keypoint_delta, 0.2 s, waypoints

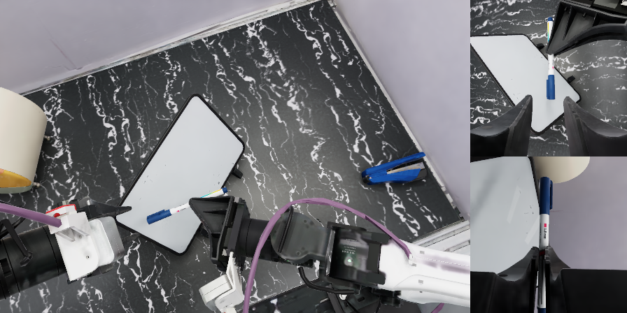R -68 552 111, -96 23 16, -18 -95 25, 9. L -150 460 73, 76 49 43, 36 23 -90, 32. Camera 797, -1 94 35, 100 1 0

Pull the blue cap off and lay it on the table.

R495480498493474498499490492 L499502501498499504501501496
